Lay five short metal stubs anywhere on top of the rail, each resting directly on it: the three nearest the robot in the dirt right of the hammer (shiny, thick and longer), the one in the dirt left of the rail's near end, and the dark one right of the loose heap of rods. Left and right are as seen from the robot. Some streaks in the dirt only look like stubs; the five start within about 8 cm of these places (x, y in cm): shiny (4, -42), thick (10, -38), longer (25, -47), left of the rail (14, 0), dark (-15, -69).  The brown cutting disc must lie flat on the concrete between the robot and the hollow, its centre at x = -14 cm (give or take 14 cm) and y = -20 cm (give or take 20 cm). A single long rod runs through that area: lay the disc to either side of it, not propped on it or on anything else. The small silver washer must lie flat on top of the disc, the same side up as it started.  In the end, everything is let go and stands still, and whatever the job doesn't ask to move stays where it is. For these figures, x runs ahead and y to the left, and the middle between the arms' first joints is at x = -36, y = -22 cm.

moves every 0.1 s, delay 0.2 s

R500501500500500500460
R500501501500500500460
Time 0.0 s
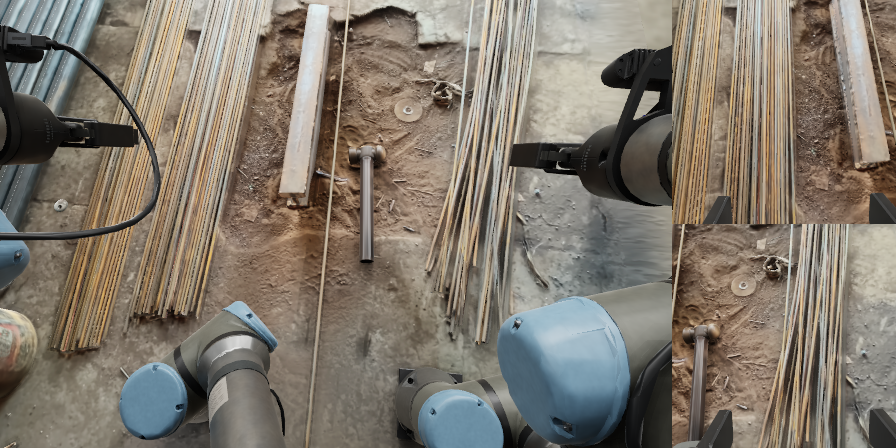C573 R570614305506588546599500489088 L415615315506588548600498492087

R500501501500500500460
R500501501500500500461
R500500500500500500477
R500500500500500500486
hold
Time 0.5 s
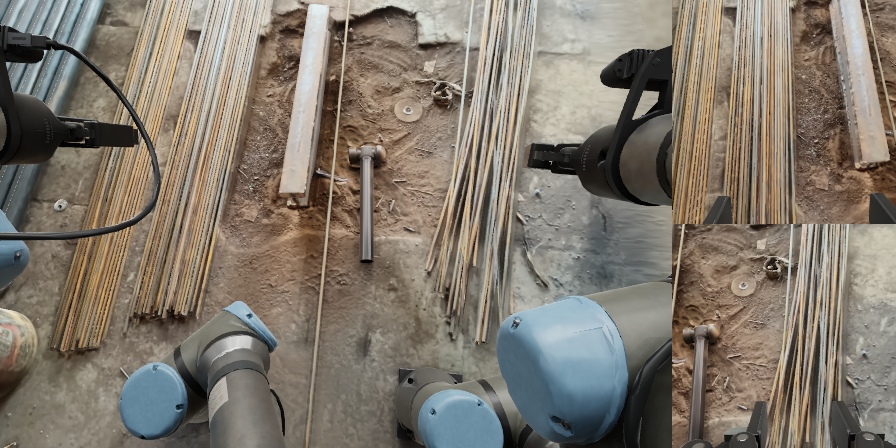C573 R570614305506588546599500489039 L415615315506588548600498492087

hold
R499501502500499500500
R498505509499497498500
R495510519497493497500
R493517530495489494500
R490522539494485494500
R489529546493482492500
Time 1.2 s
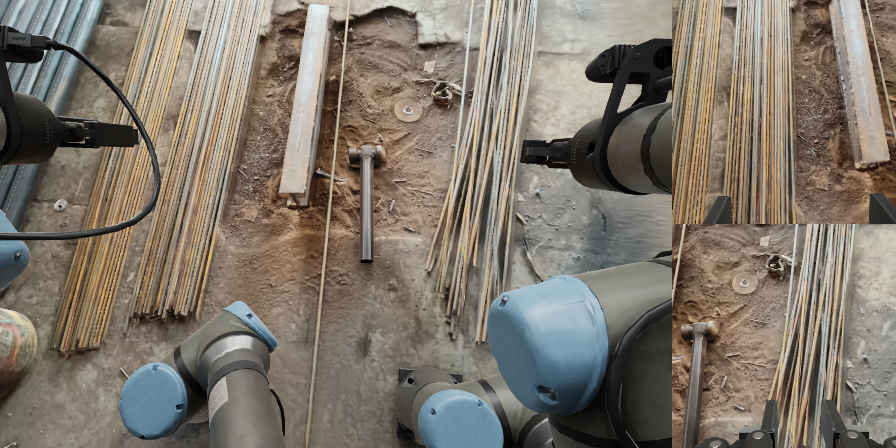C573 R569617309506589544600497494032 L415615315506588548600498492087

R488536551491479492500
R487545555490476491500
R487553557490474492500
R487562558490473492500
R488569556489472493500
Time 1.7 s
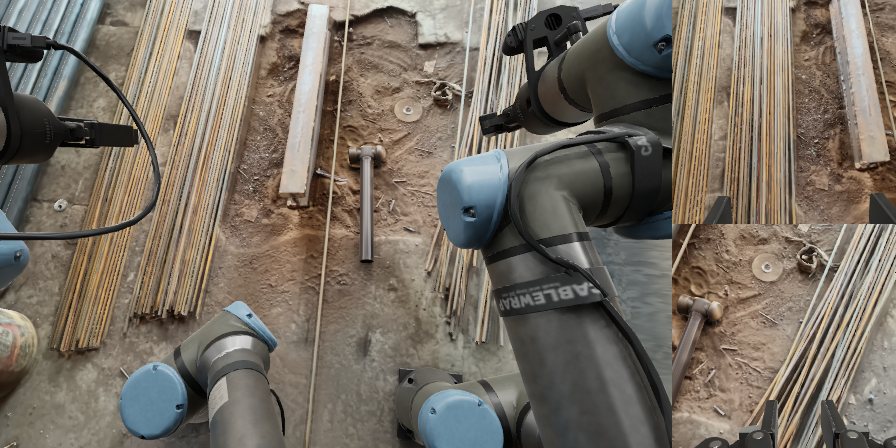C573 R564633331505594534595486527032 L415615315506588548600498492087

R488577553489471494500
R489582549489471495500
R491585543489472496500
R493586537490473497500
R494585530490474498500
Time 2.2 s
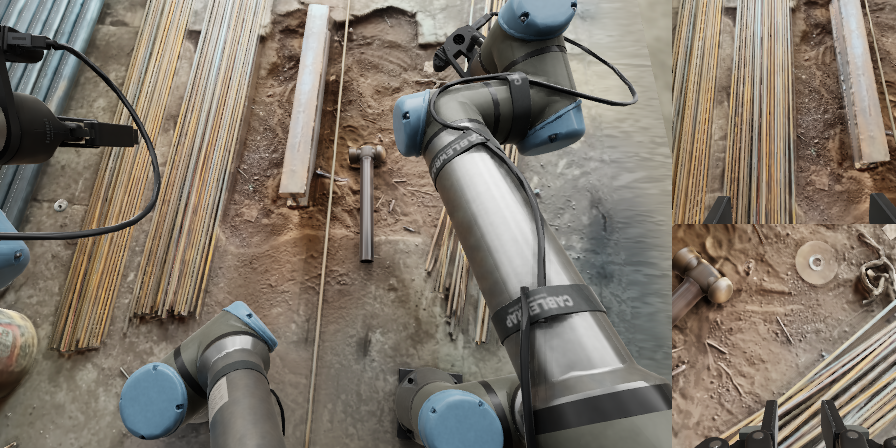C573 R558667355502598519572485568032 L415615315506588548600498492087

R495582523491476499500
R496575517492478499500
R498567512494482500500
R498555508495485500500
R499541505496489500500
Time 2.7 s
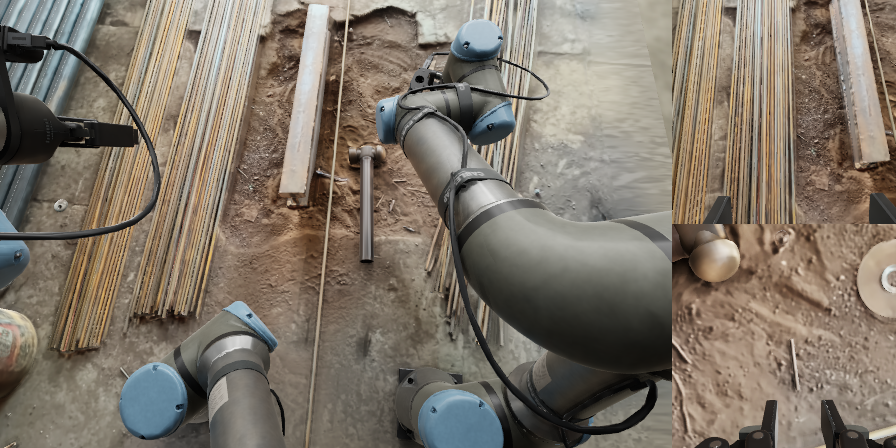C573 R556704366501600505540496591032 L415615315506588548600498492087

R499525503497493500500
R500511502499497500500
R500502501
hold
hold
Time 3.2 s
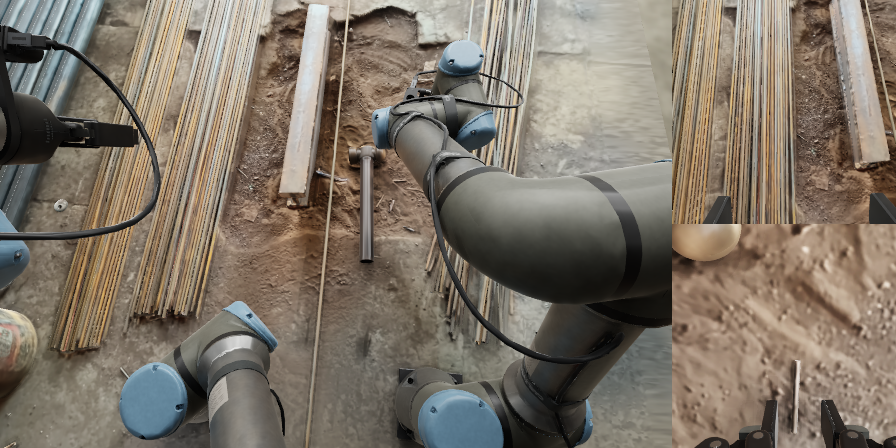C573 R556718368500600500528500596032 L415615315506588548600498492087

hold
R499500500500500500485
R498501500499501499485
R498501500498501499486
R498502501
R498502501499501499500
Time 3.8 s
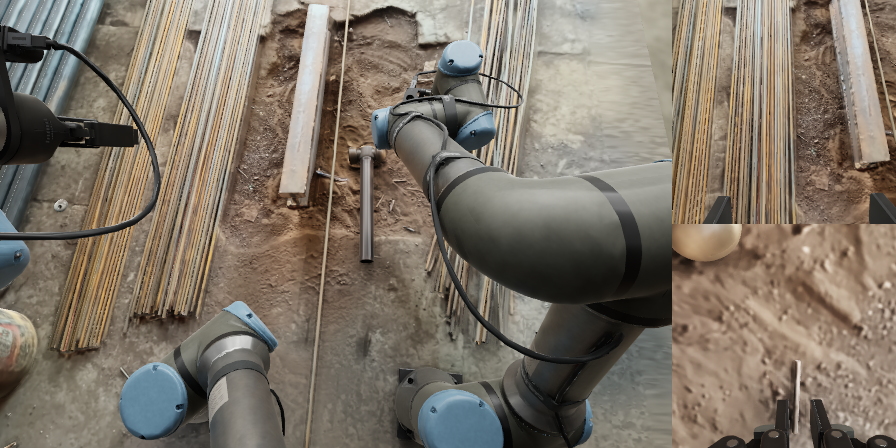C573 R556718368501600499528501596017 L415615315506588548600498492087

R497503500
R497502501499502499500
R498503500
R499503500498501499500
R498503500498501498500
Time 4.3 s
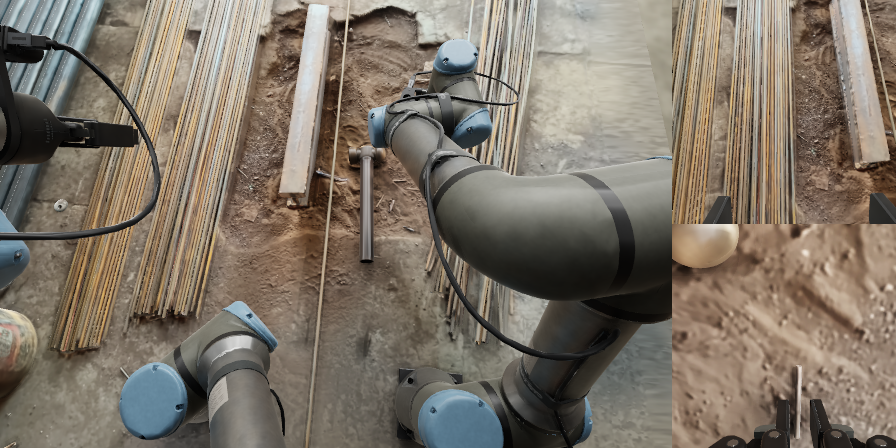C573 R555719368502600498530502595017 L415615315506588548600498492087

R498504500498501498500
R498503501
R499503501498501499500
R499503501498502498500
R499503501498502498500
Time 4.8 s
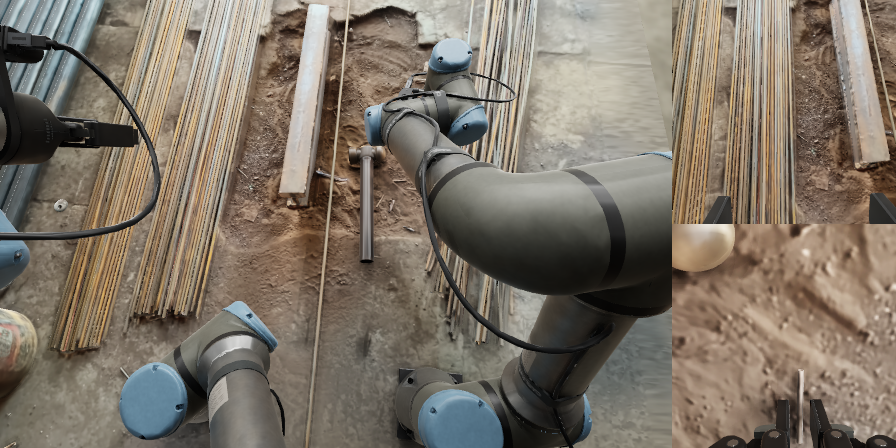C573 R554720368504600495531503595017 L415615315506588548600498492087

R500503500
R500502500
R500502500
R500503500
R500503500
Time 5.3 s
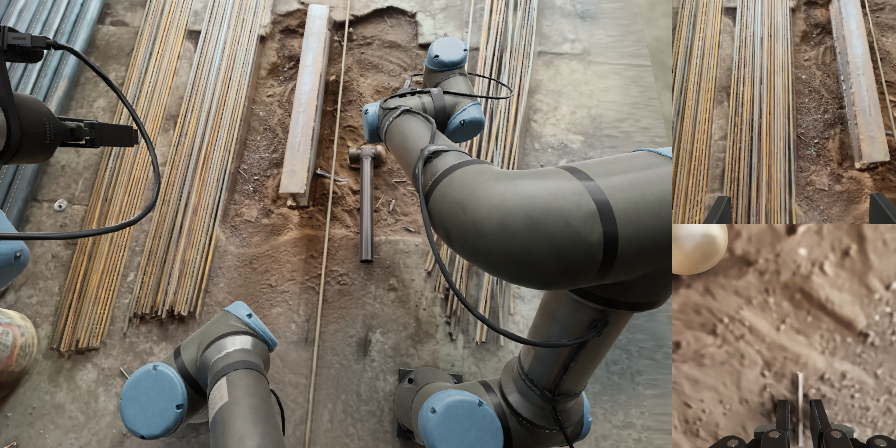C573 R554721368506600493533504594017 L415615315506588548600498492087

R500503500
R500502500
R500502500
R500502499
R500502499
R500502499
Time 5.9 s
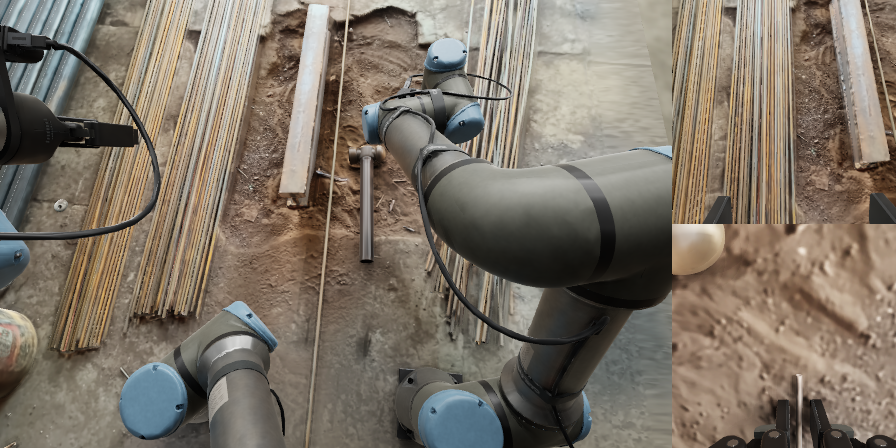C573 R554721368506600493533505594017 L415615315506588548600498492087

R500500500
hold
R500499500
hold
hold
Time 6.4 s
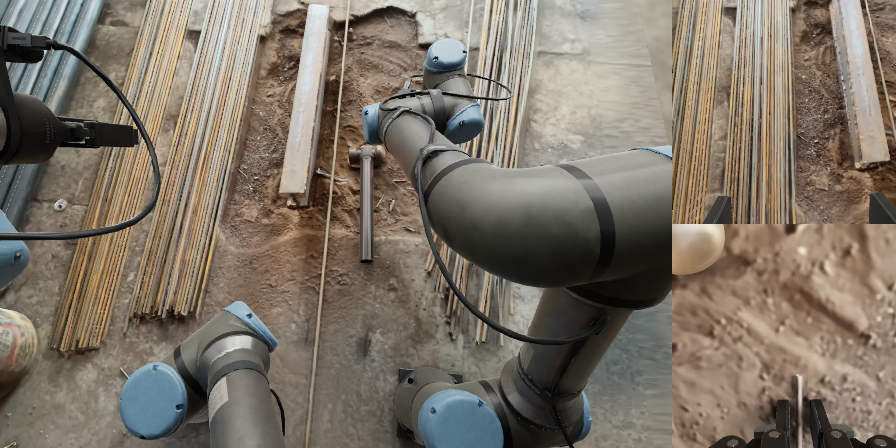C573 R554722368506600493533505594017 L415615315506588548600498492087

hold
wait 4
R500500500500500500483
R500500500500500500483
R500500500500500500484
hold
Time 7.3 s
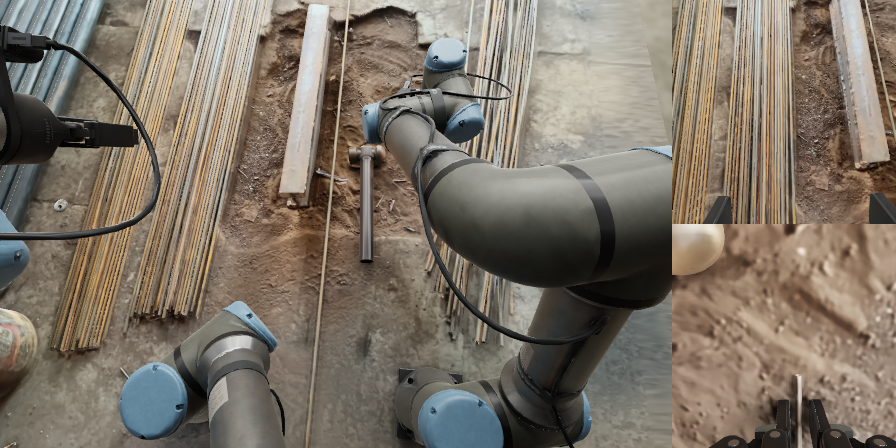C573 R554721368506600493533505594010 L415615315506588548600498492087

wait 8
R500497500
R500495500
R499486500501503501497
R498478501502507501497
R492465503503511502497
R488458505503514502497
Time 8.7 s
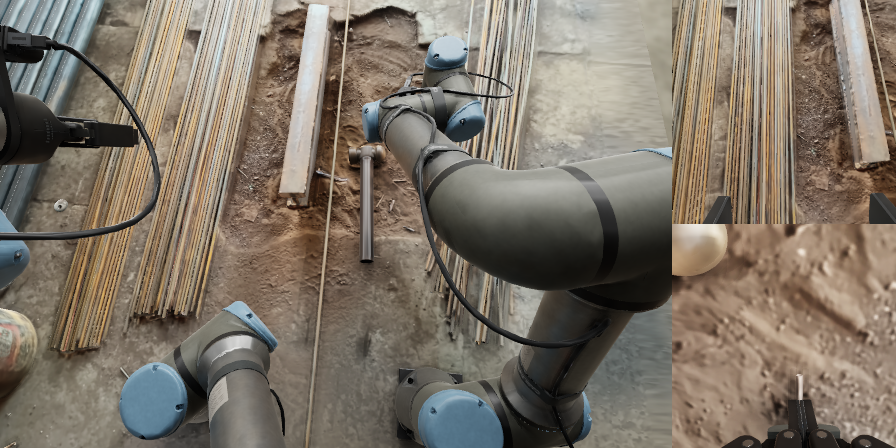C573 R554719368505600493535505594003 L415615315506588548600498492087

R480454507504515502497
R477456508504515502497
R472459510504515502497
R471461511504515502497
R480475507502510501497
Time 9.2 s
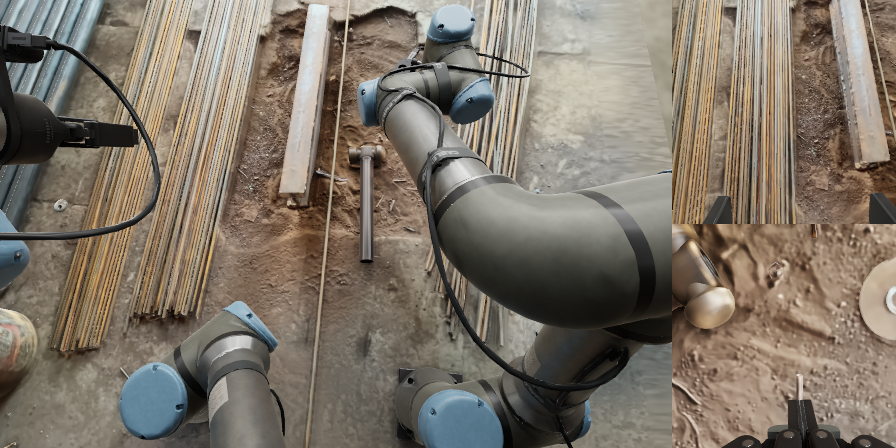C573 R547701370502600498554501584003 L415615315506588548600498492087

R491488503501504501497
hold
hold
hold
R492500505
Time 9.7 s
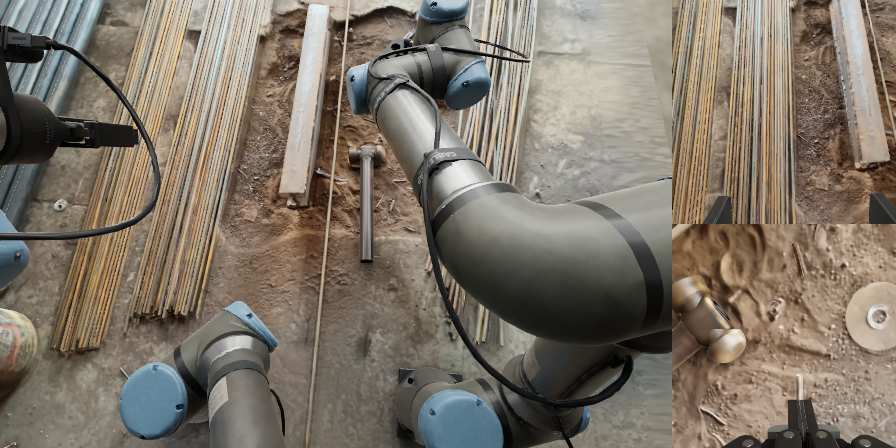C573 R541693373500600500563500578003 L415615315506588548600498492087

R470499519
R438500536
R408501547
R389505546
R380507539
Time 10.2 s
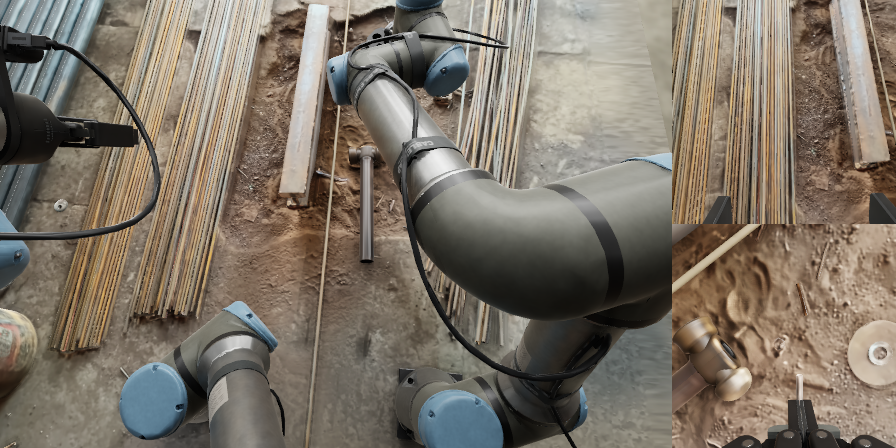C573 R527693381500600500563500578003 L415615315506588548600498492087

R386509528
R404509517
R437507508
R471504502
R492502500
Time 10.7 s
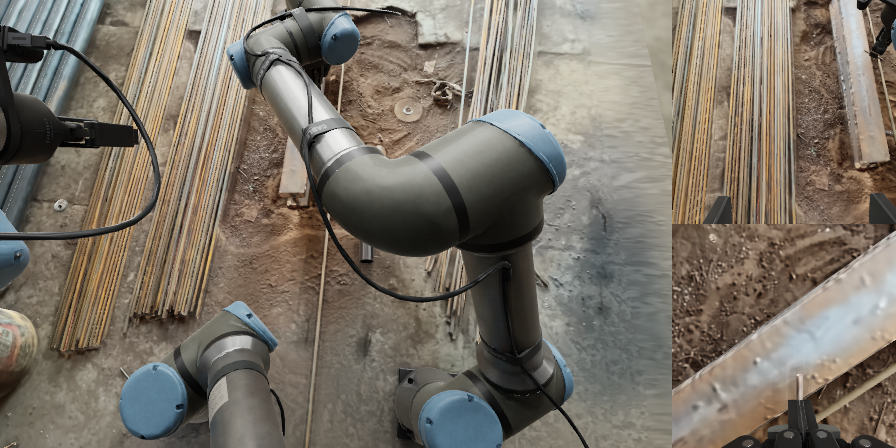C573 R479696395500600500563500578003 L415615315506588548600498492087

hold
hold
hold
hold
R500501500
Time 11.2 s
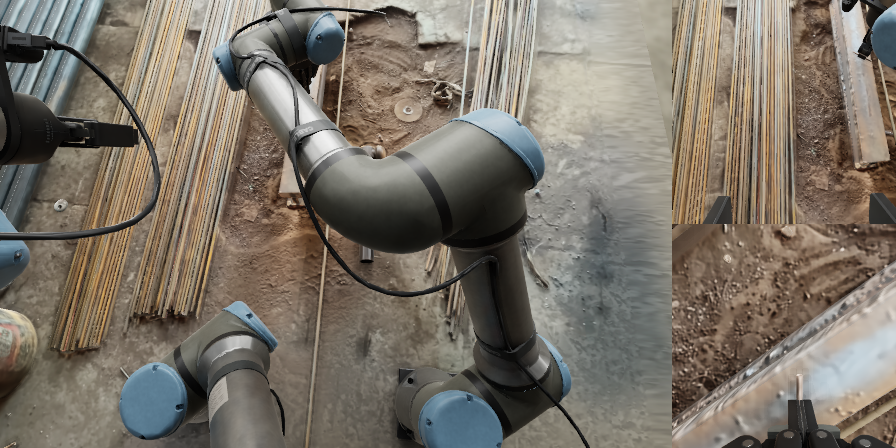C573 R474696396500600500563500578003 L415615315506588548600498492087

R501502500
R501503500
R501503500
R501503499
R502503499
R502504499
R501503500
R501503500
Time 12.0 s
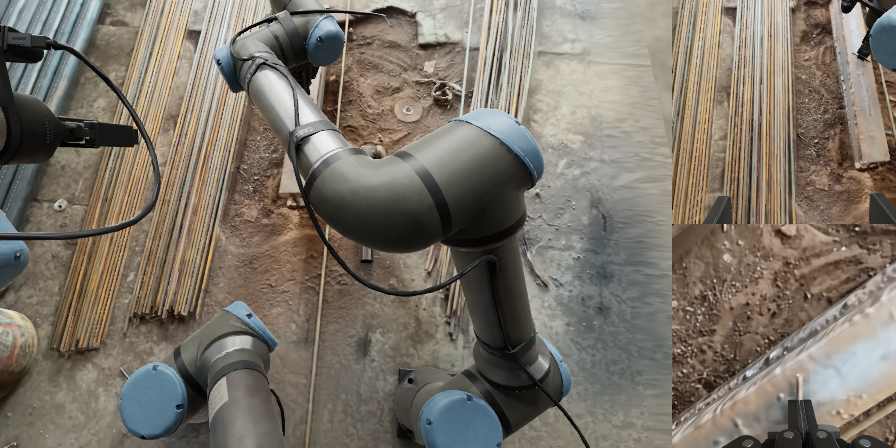C573 R474697396500600500563500578003 L415615315506588548600498492087

R501503500
R501503500
R502503500
R502504500
R502504499
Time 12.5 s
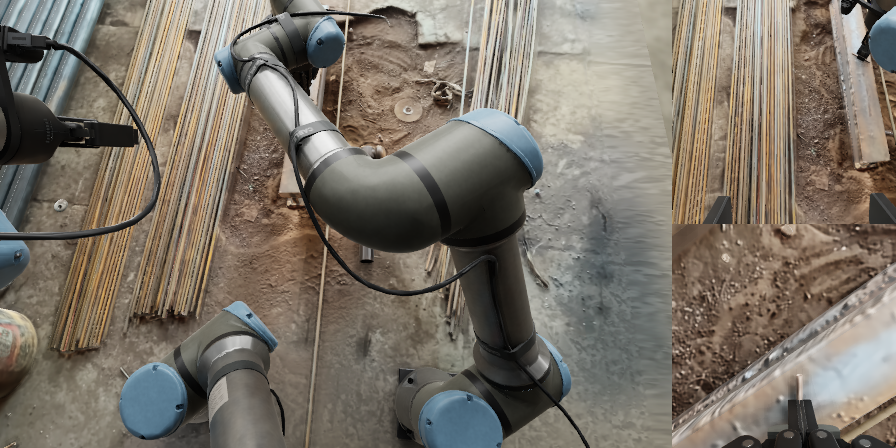C573 R474698396500600500563500578003 L415615315506588548600498492087

R501504499
R500500500
hold
hold
hold
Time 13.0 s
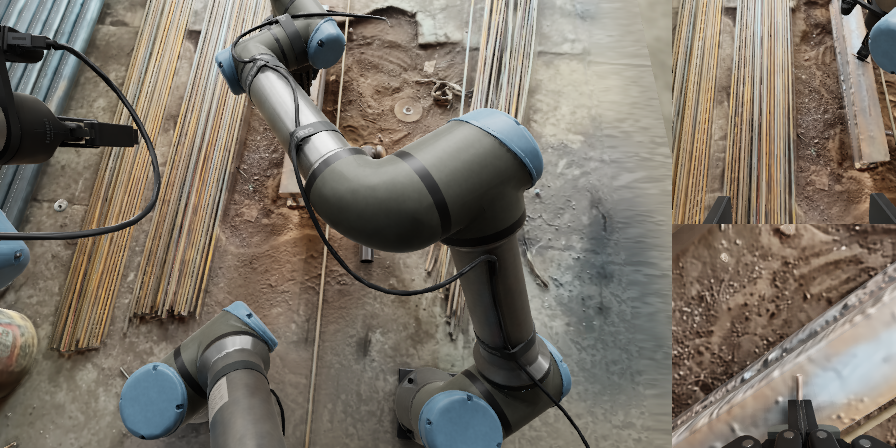C573 R474699396500600500563500578003 L415615315506588548600498492087

hold
R500500500500500500529
R500500500500500500529
R500500500500500500529
R500500500500500500516
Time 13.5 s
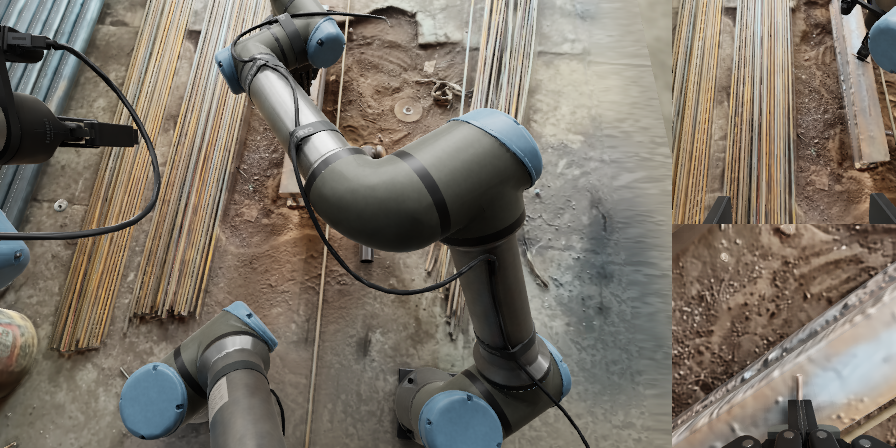C573 R474699396500600500563500578009 L415615315506588548600498492087

R500496500
R501492500
R503480498500508500500
R506469497501517500500
R514458494501523501500
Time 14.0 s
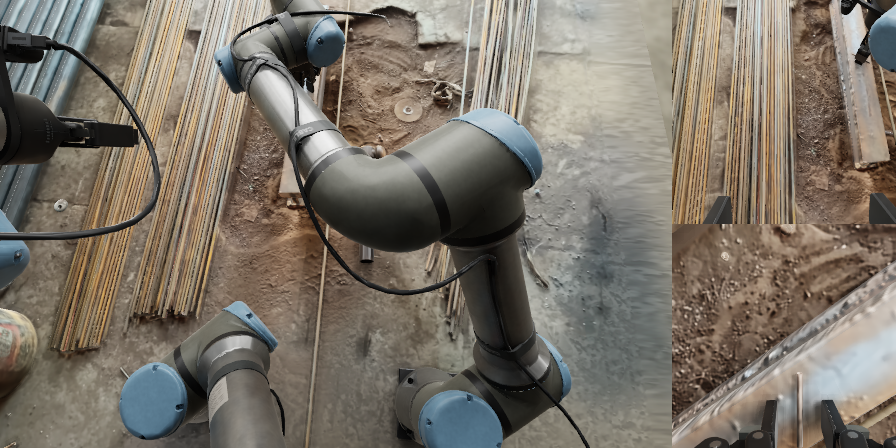C573 R474698396500600500564500577032 L415615315506588548600498492087

R520455491501523501500
R528456487500523500500
R530458485500523500500
R534462484500523500500
R535463483500523500500
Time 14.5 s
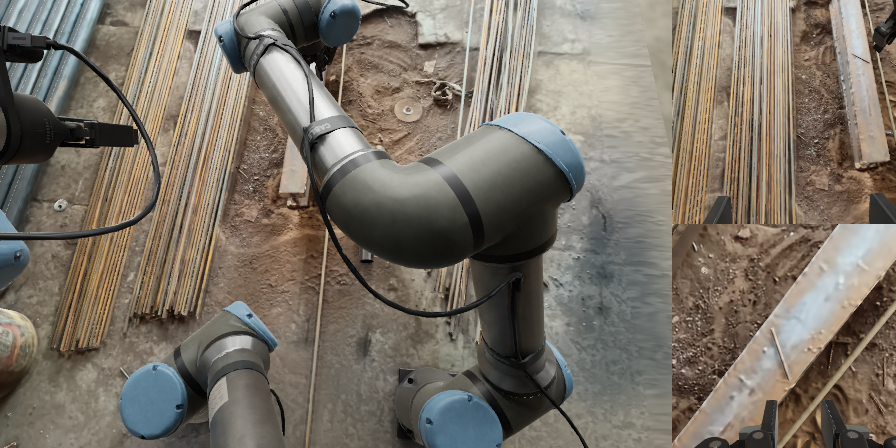C573 R482680392500600500586500552032 L415615315506588548600498492087

R537466482500523500500
R537466482500523500500
R538467481500523500500
R537467481500523500500
R524479487500514500500
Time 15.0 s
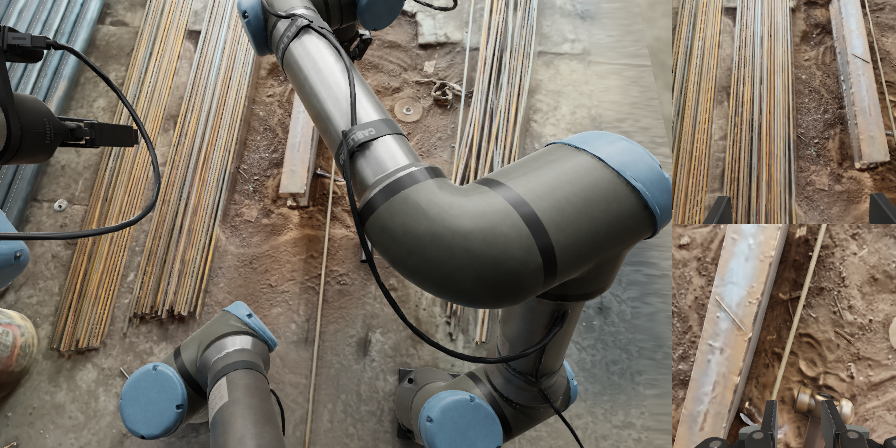C573 R498665384500600500598500518032 L415615315506588548600498492087

R511490494500506500500
hold
hold
hold
hold
